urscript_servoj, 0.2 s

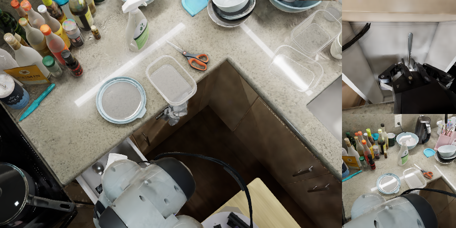R joints -4 39 12 -144 6 196 0, 464 81 -107, 20 11 -97, -1 99 11, 30. Camera 221 -22 1258, 22 -17 -96, -62 -78 0
servoj([-0.0657, 0.6747, 0.2064, -2.5099, 0.1051, 3.4148, 0.0020])
rq_move(169)

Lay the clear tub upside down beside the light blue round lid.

servoj([0.2119, 0.3655, -0.0098, -2.5714, 0.2331, 3.0347, 0.1797])
rq_move(155)
